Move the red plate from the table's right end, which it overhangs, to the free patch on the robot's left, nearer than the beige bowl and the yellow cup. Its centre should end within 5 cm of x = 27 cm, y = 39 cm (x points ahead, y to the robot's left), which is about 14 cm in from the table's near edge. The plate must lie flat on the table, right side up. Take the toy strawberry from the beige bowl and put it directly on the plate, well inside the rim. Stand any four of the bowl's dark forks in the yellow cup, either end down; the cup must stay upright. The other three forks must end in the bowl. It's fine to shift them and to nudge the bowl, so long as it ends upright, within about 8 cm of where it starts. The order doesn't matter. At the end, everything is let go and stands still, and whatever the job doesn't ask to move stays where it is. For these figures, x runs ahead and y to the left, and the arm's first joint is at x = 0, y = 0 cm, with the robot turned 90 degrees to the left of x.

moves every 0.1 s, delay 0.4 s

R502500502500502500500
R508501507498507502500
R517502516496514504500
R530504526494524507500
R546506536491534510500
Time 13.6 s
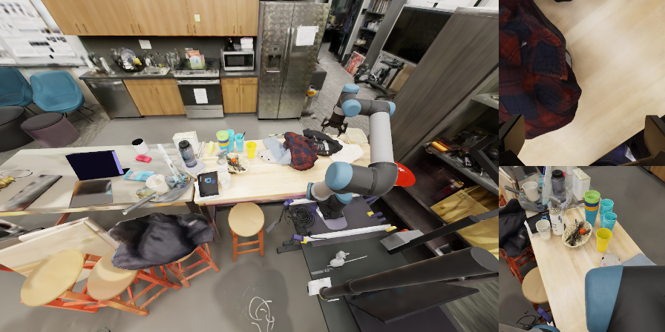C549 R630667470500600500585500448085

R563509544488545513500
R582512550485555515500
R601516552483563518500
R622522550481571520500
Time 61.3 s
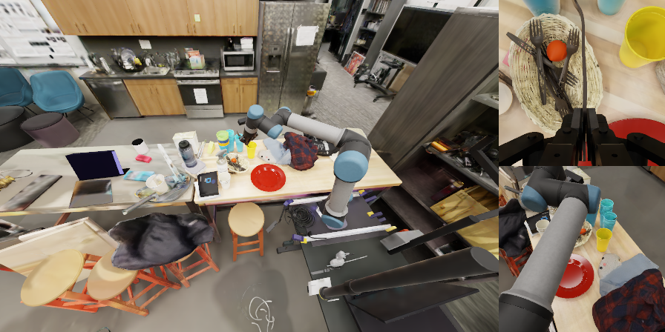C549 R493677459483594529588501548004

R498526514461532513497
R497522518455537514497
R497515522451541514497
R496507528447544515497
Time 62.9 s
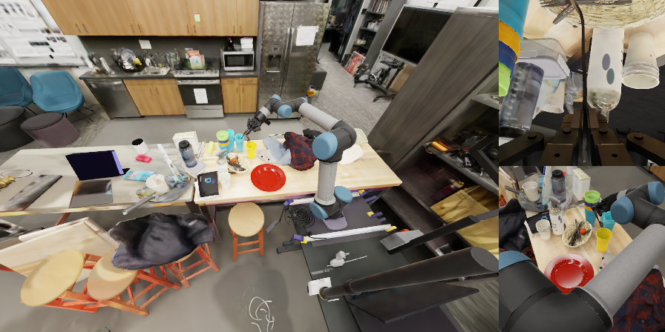C549 R494673487429554456558509419004

R500501505497502500497
R499502503
R499503502
R499503501
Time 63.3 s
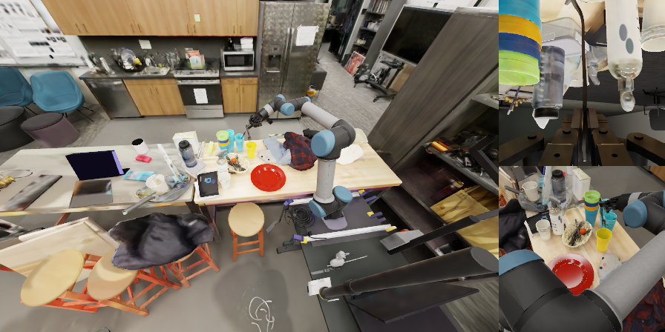C549 R495670493423546456550500413004

R500503501
R500502500
hold
hold
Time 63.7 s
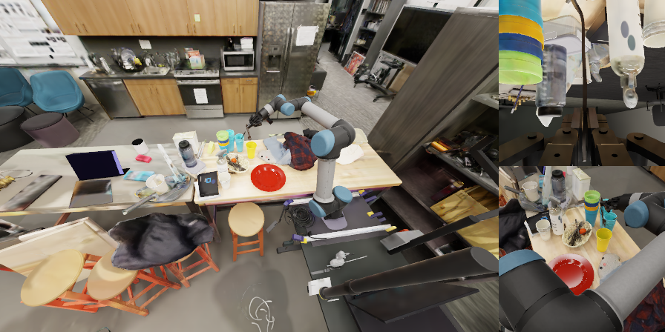C549 R495670493423545456549498413004

hold
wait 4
R501524504
R506576510
R513626510
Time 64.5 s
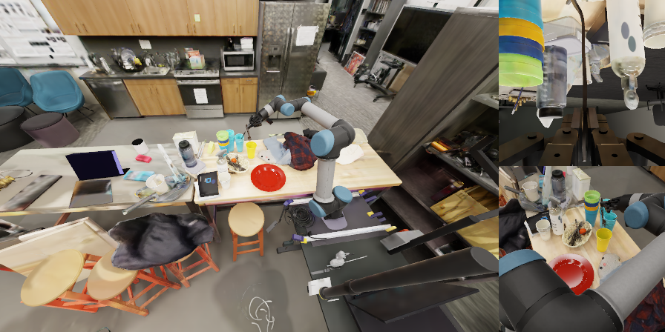C549 R495670494423545456549498413004

R512615509
R514611503
R511575500
R508548499
R505527499
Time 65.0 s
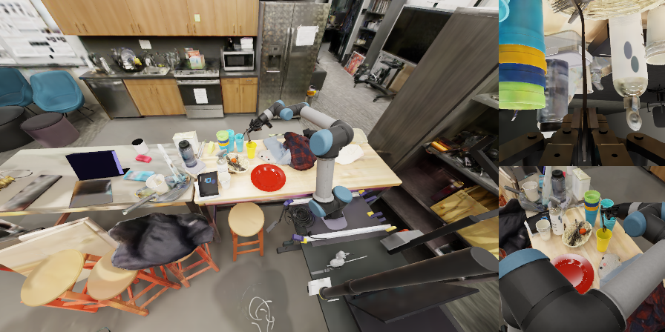C549 R496689496423545456549498413004

R502514500
R501507500
R500503501
hold
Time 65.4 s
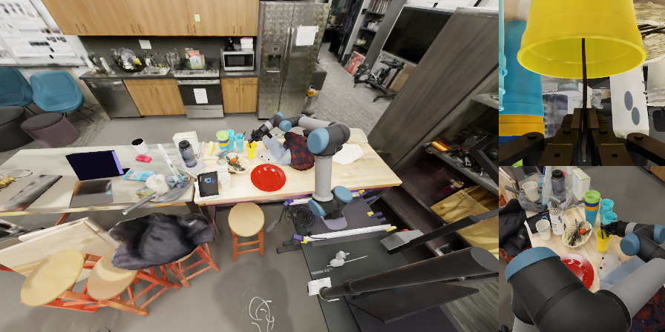C549 R498706496423545456549498413004

hold
hold
R500498500
R500498500
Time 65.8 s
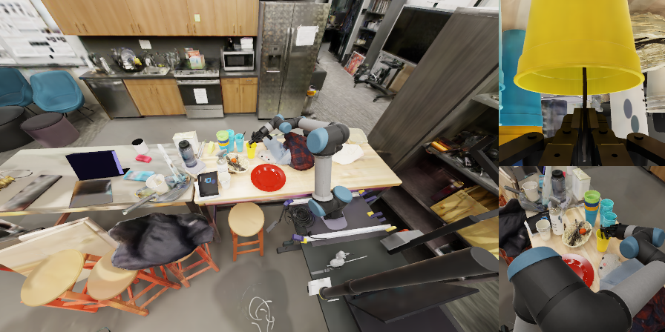C549 R499708496423545456549498413004

R500498500
R500498500
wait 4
R500499500501500500527
R500499500501500500527
R500499500501500501527
R500499500500500501527
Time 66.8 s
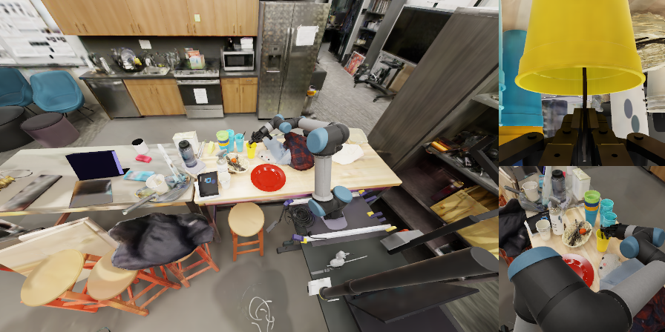C549 R499708496423545456549498413004

R500500499500500501517
hold
hold
hold
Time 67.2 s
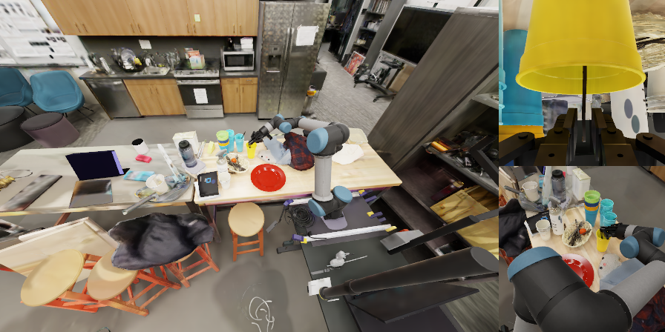C549 R499708496423545456549498413028

hold
hold
hold
hold
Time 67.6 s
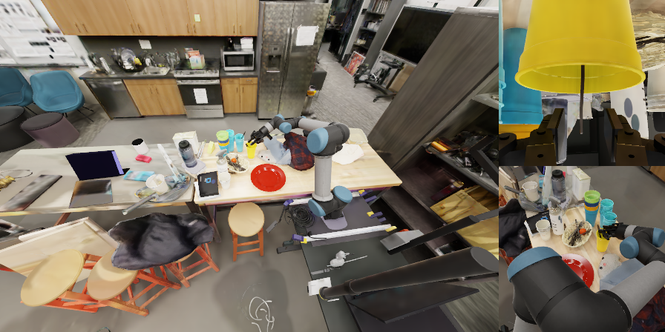C549 R499708496422545456549499413030

hold
R504492503
R508485505
R511465507
R512447507
R505430502500500499512
R497419496500500499512
R482417484500500499512
R469419473500500500512
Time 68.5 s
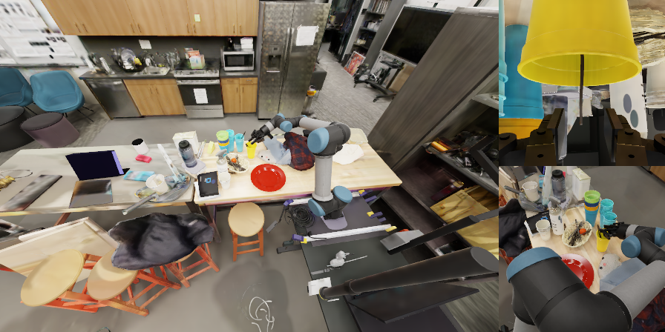C549 R501703497422545456549499413030

R472439475
R478459480
R486476487
R492487493
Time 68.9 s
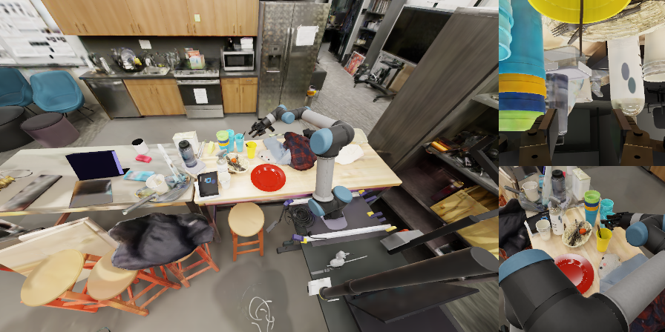C549 R499684496422545456549498413042

R496493496
R498496498
R499497499
hold
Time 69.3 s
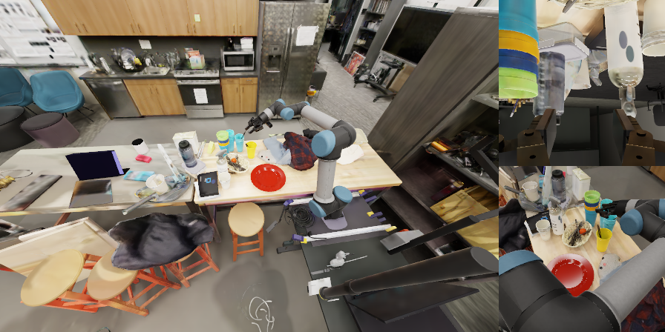C549 R494675491422545456549498413042

hold
hold
hold
hold
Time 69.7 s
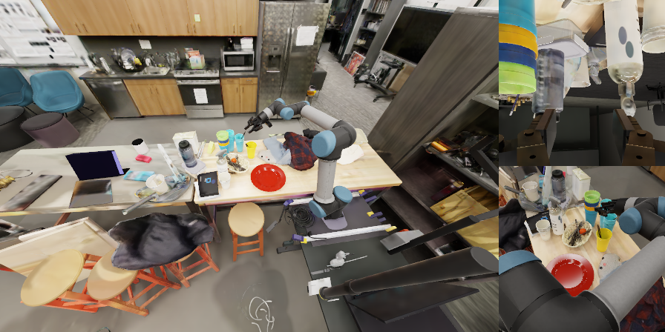C549 R494674490422545456549499413042

hold
R500503499501499499500
R498509494506496499500
R495519486512492499500
R493530478520486498500
R490542469529480498500
R489552462537474498500
R489561457544468498500
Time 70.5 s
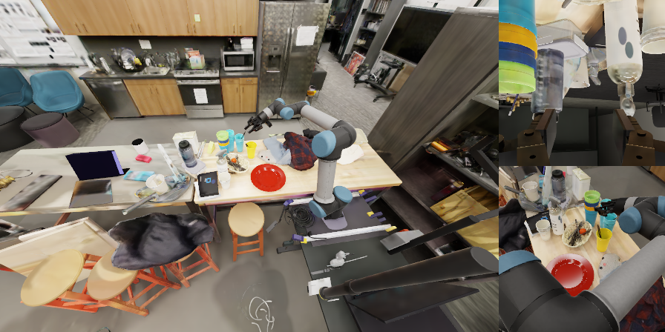C549 R493675490423546456550501414042

R489567454549463498500
R490570453554458498500
R492571454556454498500
R493569457558450497500
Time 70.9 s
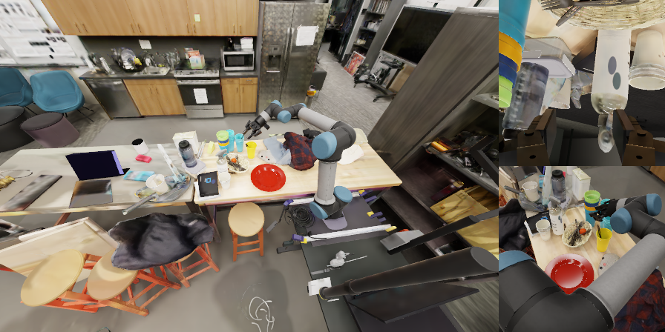C549 R491685482431558456564520426042

R495564460559448496500
R496558464559447495500
R497551467557447494500
R498543471555449493500
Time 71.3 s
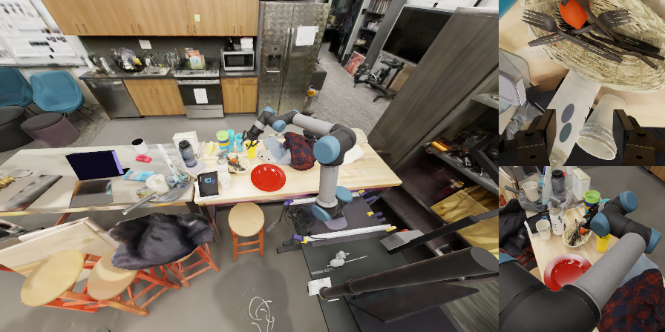C549 R489701471446577466584544469042

R499534474552451492500
R500526477549454491500
R501519479544459491500
R501513481539464491500
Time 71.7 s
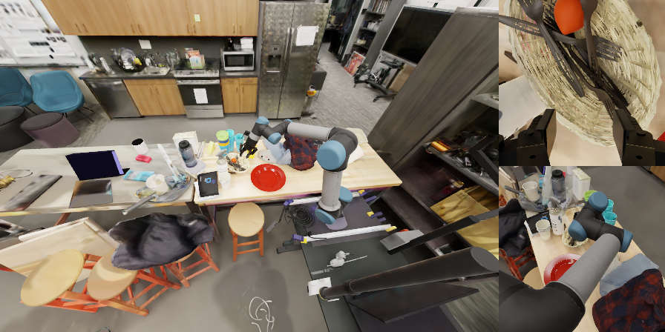C549 R488715462460591487586542530042

R502508484533470492500
R502505487527476493500
R502503491519483495500
R502502494512489496500
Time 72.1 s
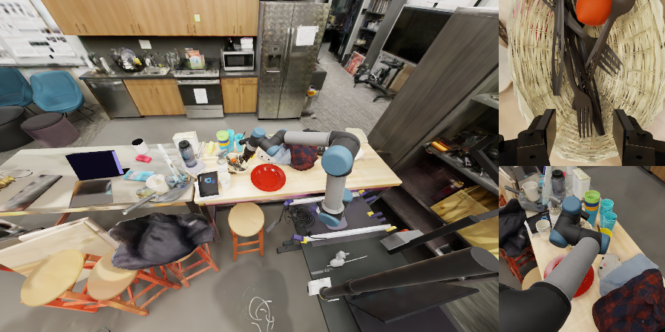C549 R487721457467594511568516571042

R501502496507494498500
R501501498504497499500
R501501499
hold
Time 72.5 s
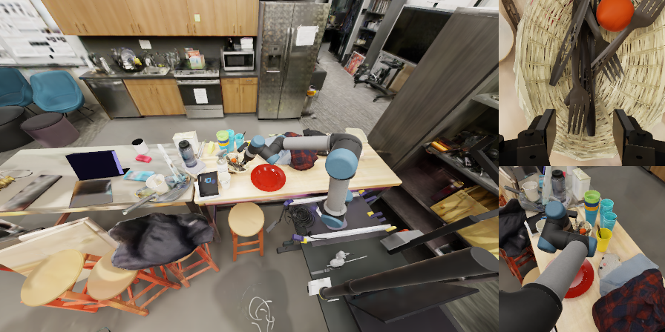C549 R488722454468592524553496584042

hold
hold
hold
hold
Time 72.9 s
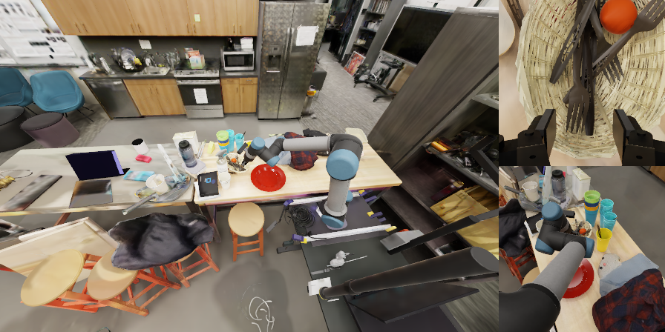C549 R488722453468591526551493586042

hold
hold
R498506501498500500494
R496511503497499500494
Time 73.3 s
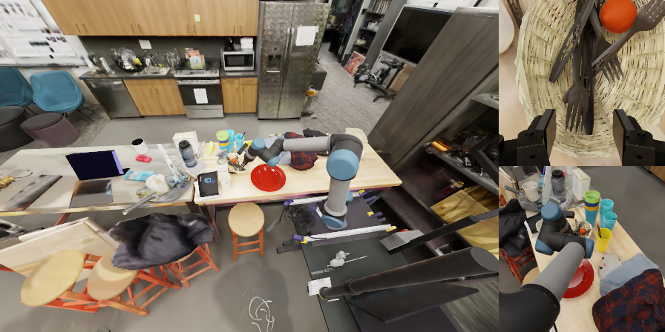C549 R488722453468591527551493586042

R494516504496499500494
R493518505496499500490
R493519506496499500500
R493518506497499500500
R494517506497499500500
R494515506497499500500
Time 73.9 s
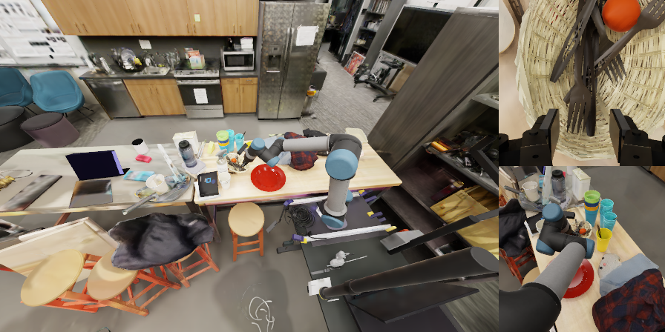C549 R487725454468592524550495586036

R495512505
R495511505
R496510504
R496510504
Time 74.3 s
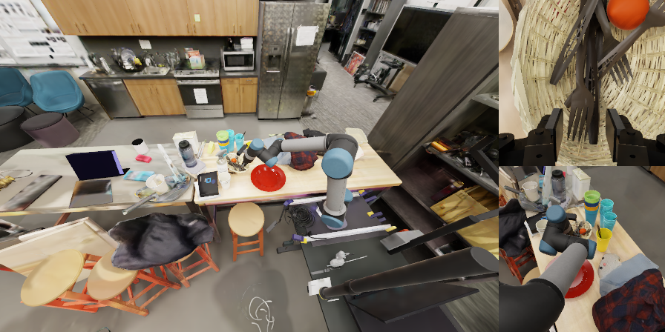C549 R486729454468592522550497587032

R496510504
R496509504
R496509504
R496508504
